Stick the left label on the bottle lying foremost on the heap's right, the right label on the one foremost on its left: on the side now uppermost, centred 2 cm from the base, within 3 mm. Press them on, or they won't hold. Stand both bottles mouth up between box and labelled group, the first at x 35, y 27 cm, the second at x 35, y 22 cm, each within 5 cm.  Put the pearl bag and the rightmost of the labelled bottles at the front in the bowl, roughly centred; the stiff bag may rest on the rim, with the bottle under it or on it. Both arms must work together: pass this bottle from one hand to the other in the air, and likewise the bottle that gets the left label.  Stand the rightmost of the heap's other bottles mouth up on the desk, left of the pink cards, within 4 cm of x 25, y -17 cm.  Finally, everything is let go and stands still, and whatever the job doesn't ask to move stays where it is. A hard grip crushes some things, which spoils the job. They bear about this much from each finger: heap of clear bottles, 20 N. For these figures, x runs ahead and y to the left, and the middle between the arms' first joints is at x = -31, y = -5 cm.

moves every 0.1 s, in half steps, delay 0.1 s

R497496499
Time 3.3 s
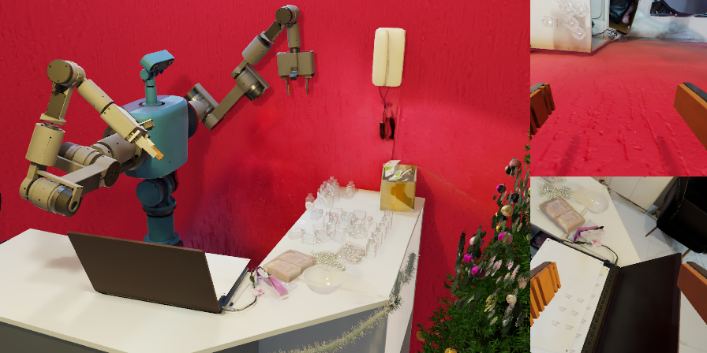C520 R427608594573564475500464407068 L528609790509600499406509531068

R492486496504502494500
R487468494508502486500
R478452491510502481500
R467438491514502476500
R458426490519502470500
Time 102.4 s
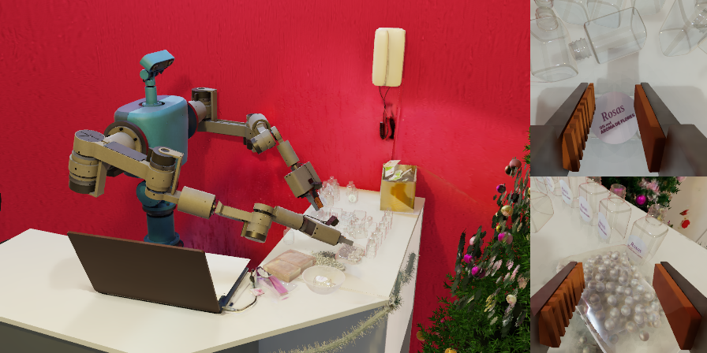C520 R559690636585546524535483408039 L544692704549582471450500414022

L498504501
L500502500
L500502500
L499504498
hold
L502502499
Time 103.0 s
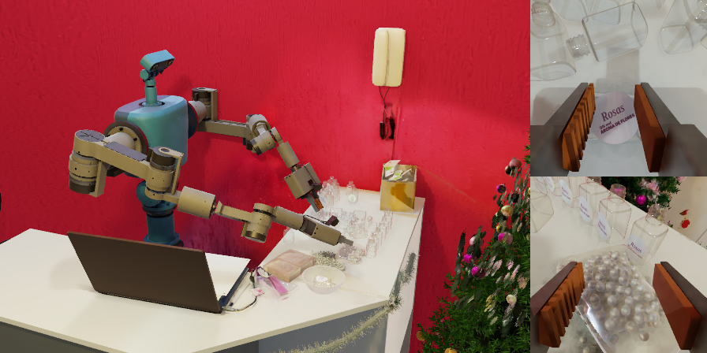C520 R559690636585546524535483408039 L544693704549582471450500414022

hold
hold
hold
L500502500
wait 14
L500494500
L500486500
L500490500
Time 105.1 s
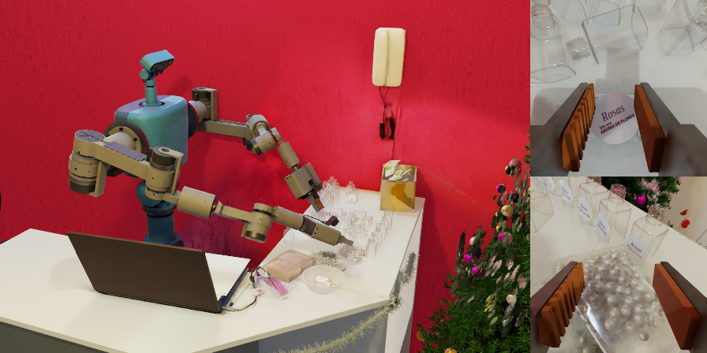C520 R559690636585546524535483408039 L544693704549582471450500414022

hold
L495500504500492500500
L491500510500486500500
L491500510500486500500
L492500507500490500500
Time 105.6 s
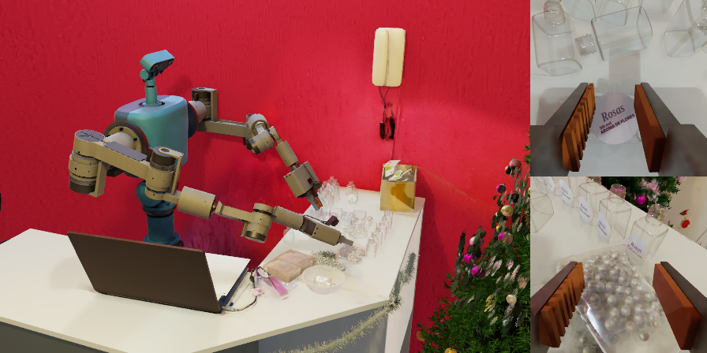C520 R559690636585546524535483408039 L543692705551582474456499410022

L494500507500492500500
L494500507500490500500
L492500507500490500500
L493500505500492500500
L495500504502492499500
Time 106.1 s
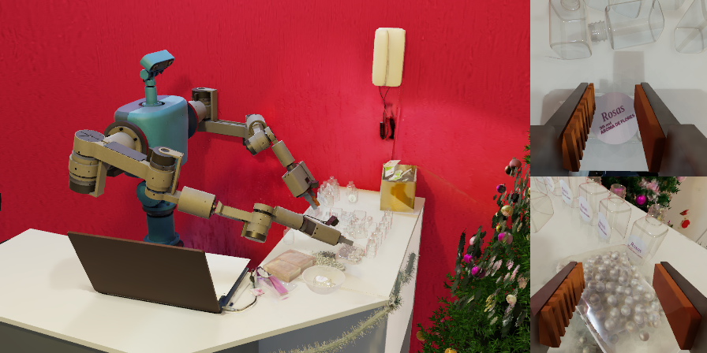C520 R559690636585546524535483408039 L541692707553582479465499406022

L496500506502494499500
L495500504500494500500
L497500503500494500500
L497500503500496500500
L497500503499494498500
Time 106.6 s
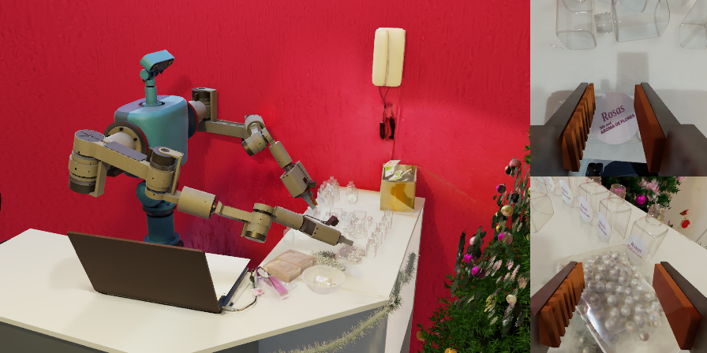C520 R559690636585546524535483408039 L540692708554582483470499405022

L497500503
L495500504500496500500
L497500503
L497500503500496500500
L497500503500494500500
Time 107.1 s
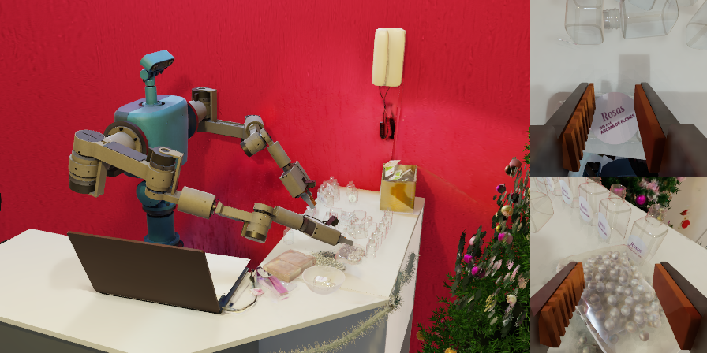C520 R559690636585546524535483408039 L539692709555582485474499403022

L497500503500494500500
hold
L499500503500488500500
L500500504500476500500
L496500501500476500500
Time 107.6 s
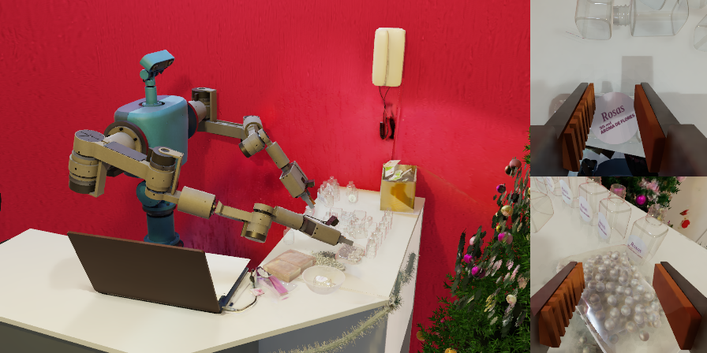C520 R559690636585546524535483408039 L538692710556582490484499401022

L499498503500476500500
L498500501500486500500
L500500500
hold
hold
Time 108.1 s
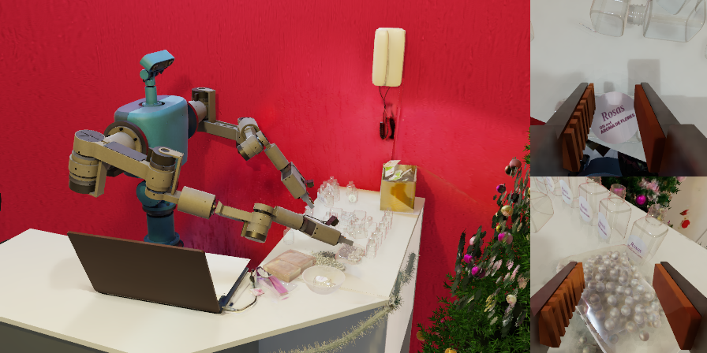C520 R559690636585546524535483408039 L538692710557582497497499400022

L500502500500500500514
L500504500500500500509
L502500499
L502496499
L500486500
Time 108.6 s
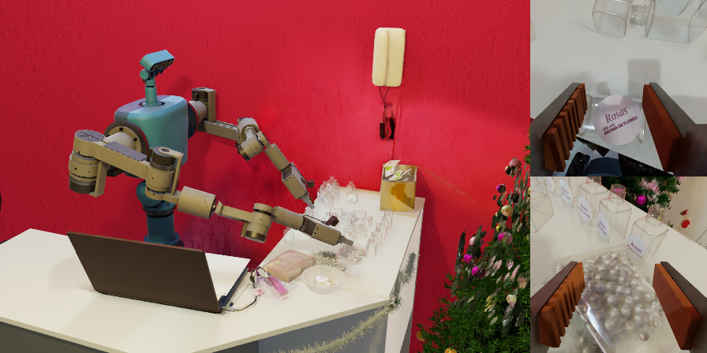C520 R559690636585546524535483408039 L538692711557582498497499400031

L500476500
L500462500
L500452500
L499472498
L500494500
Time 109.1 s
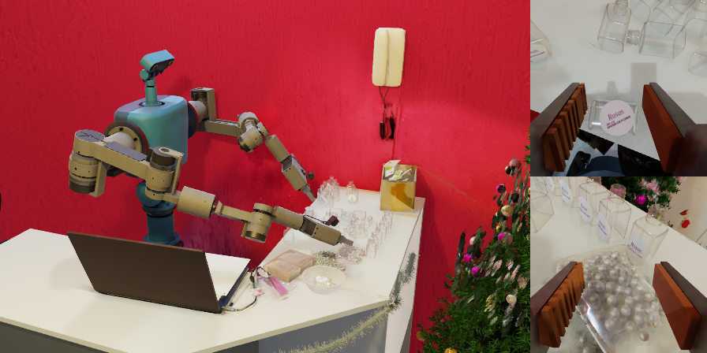C520 R559690636585546524535483408039 L538684711557582498497499400031

hold
hold
L501502502495494504500
L501504508482482515500
L499500513468468529500
L497490514461458538500
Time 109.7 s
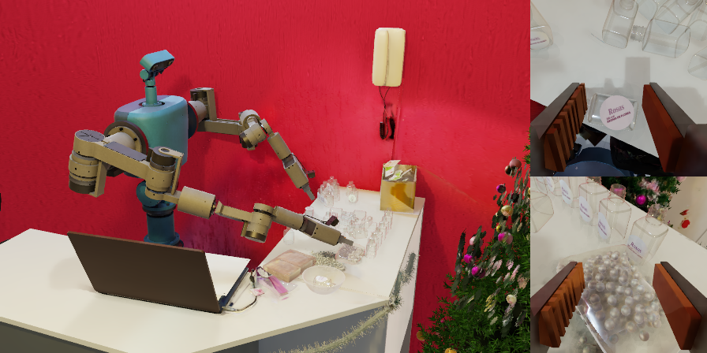C520 R559690636585546524535483408039 L538684712550586495508490401031

L492482507460456541500
L489474500466462534500
L493480498478476521500
L497492499492492507500
hold
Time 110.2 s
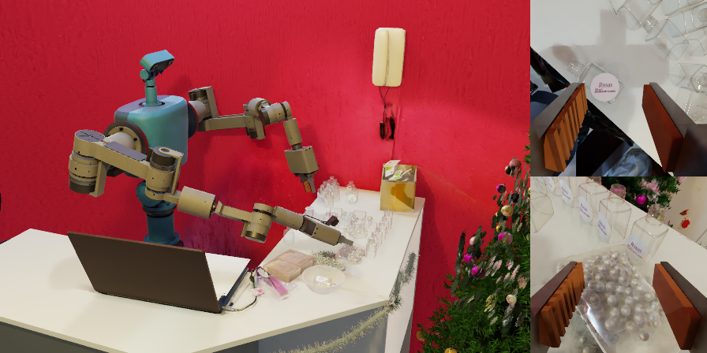C520 R559690636585546524535483408039 L536680713529594481544470415031

hold
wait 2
L500508506495490508500
L500528517485466529500
L501546527476440549500
L502548529472422562500
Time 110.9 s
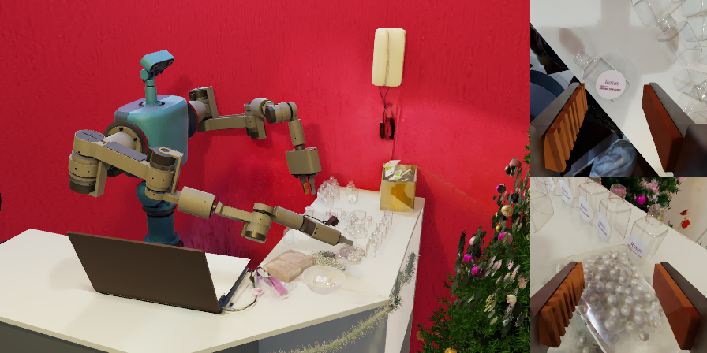C520 R559690636585546524535483408039 L536684715518596478563472428031

L507538525470420564500
L511524517475432554500
L507512508485458533500
L504504505494484513500
hold
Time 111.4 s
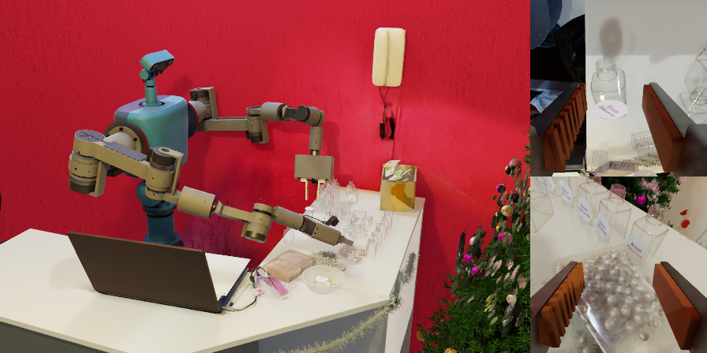C520 R559690636585546524535483408039 L538691720493591460598499479031

hold
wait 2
L497514499
L491538499501498502500
L489540500
L496520501
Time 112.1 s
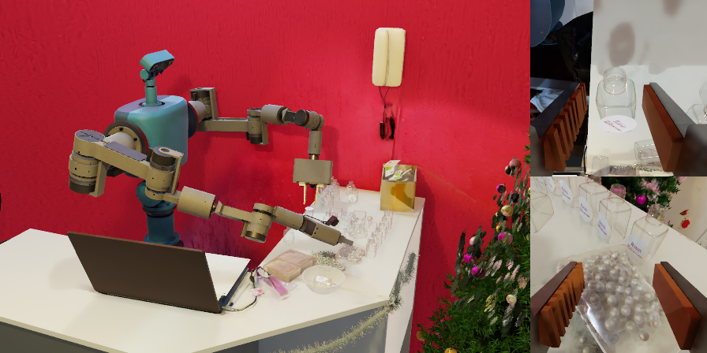C520 R559690636585546524535483408039 L536696720491591459598501480031

L500504500
hold
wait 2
L500506500502500499495
L500512500500500500495
L498514501500500500494
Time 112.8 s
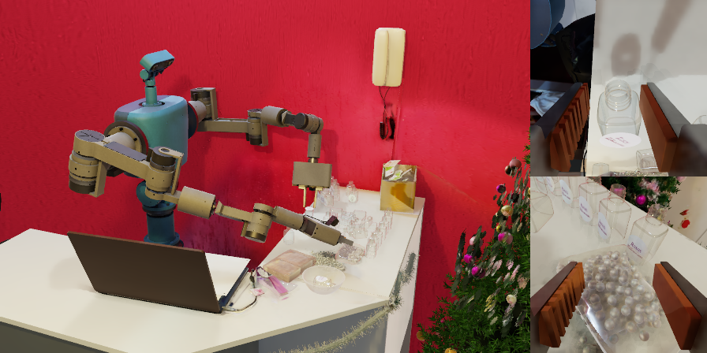C520 R559690636585546524535483408039 L536698720491591460598501481028

L500514500500500500494
L500508500500500500494
L500502500500500500494
L500500500500500500494
L500500500500500500494
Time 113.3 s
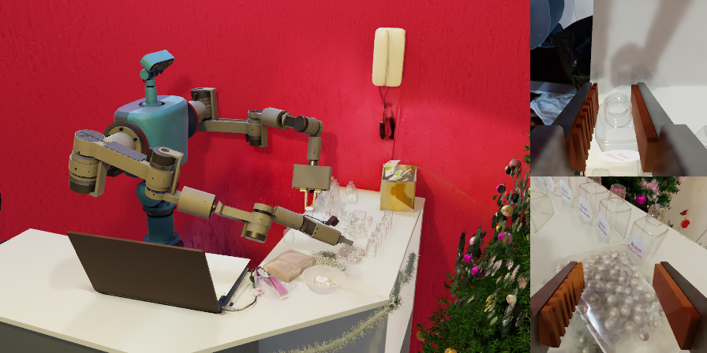C520 R559690636585546524535483408039 L536700720491591460598501480017

L500500500500500500494
hold
hold
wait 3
L500490500
L500480500
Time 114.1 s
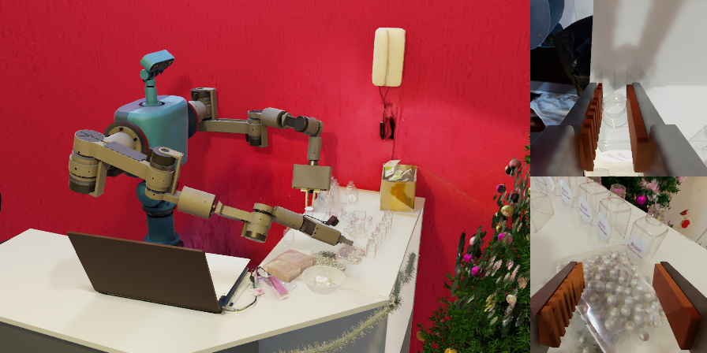C520 R559690636585546524535483408039 L536700720491591460598501480013

L500452500
L500426500
L502454499
L499490498
hold
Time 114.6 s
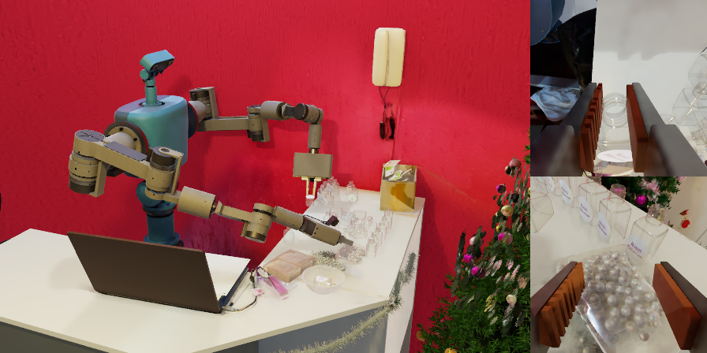C520 R559690636585546524535483408039 L537689720492591460598500481013

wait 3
L501500502502502499500
L506504504504504494500
L508510505508508488500
L515512512513514483500
L520512514514518476500
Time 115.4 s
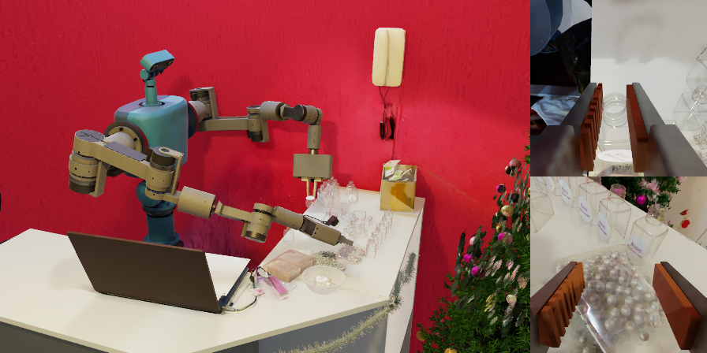C520 R559690636585546524535483408039 L538690721496593464597495476013

L526510512517520472500
L529506510520524467500
L536500510522528462500
L540490504523532459500
L542480497525532457500
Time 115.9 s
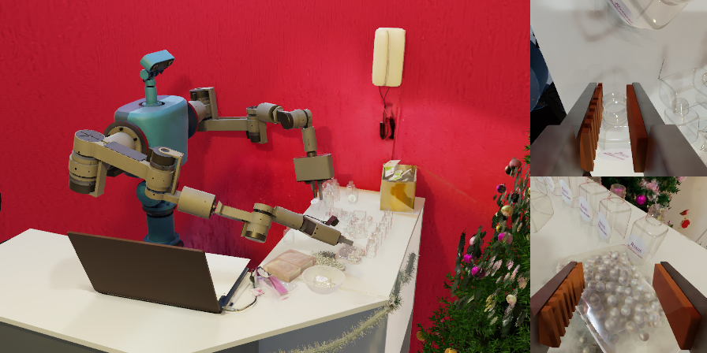C520 R559690636585546524535483408039 L546692724519596480584473452013

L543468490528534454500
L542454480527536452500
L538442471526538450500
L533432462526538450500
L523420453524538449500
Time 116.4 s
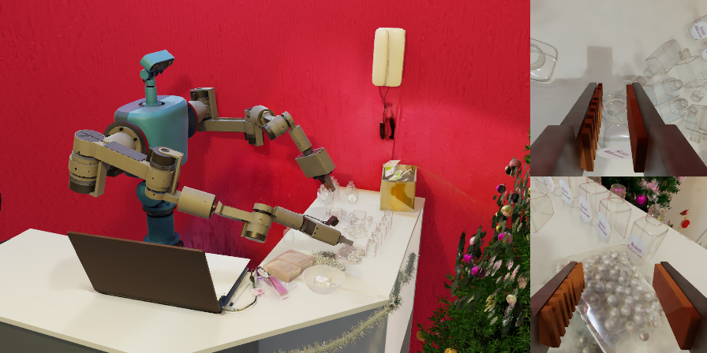C520 R559690636585546524535483408039 L557680719556582490545459421012

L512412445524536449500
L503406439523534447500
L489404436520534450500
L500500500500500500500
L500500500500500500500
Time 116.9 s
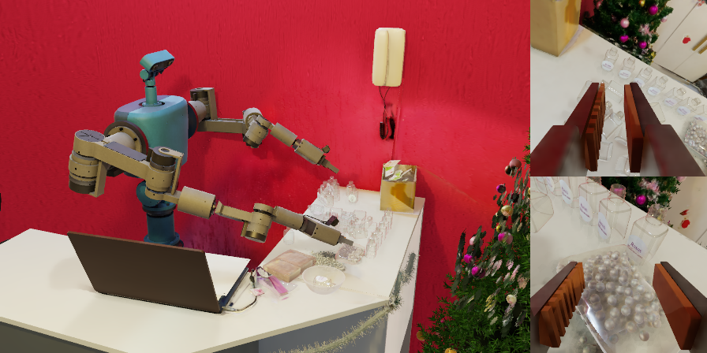C520 R559690636585546524535483408039 L557659705581556481503465406010

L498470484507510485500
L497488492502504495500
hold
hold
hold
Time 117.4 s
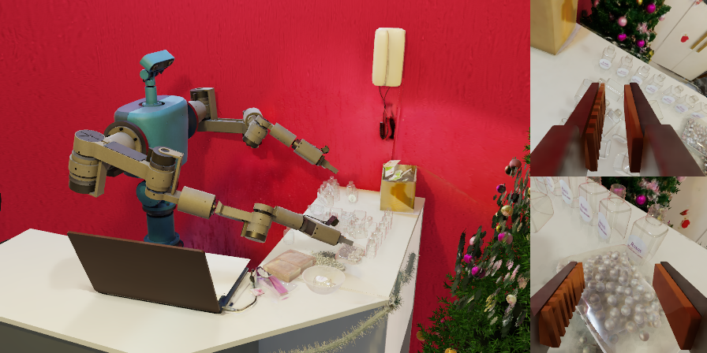C520 R559690636585546524535483408039 L557658704582554480499466406010

hold
L503498501502500499500
L500500500506504498500
L498502501512508498500
L501502502518510498500
L500502500522514496500
L498504501526518495500
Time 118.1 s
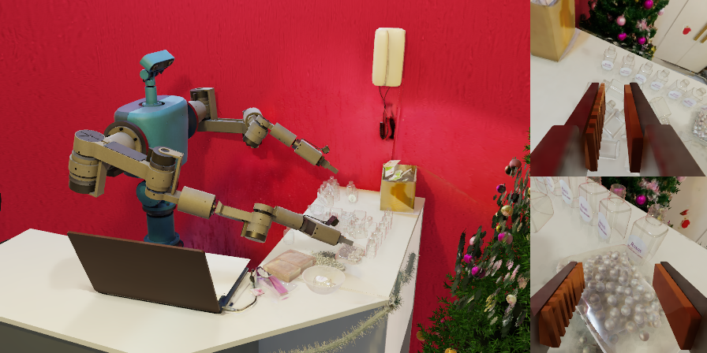C520 R559690636585546524535483408039 L557658704582554480492477403010

L496504501530520493500
L497504503534522494500
L499504503538524492500
L498504501538524492500
L496506501540526494500
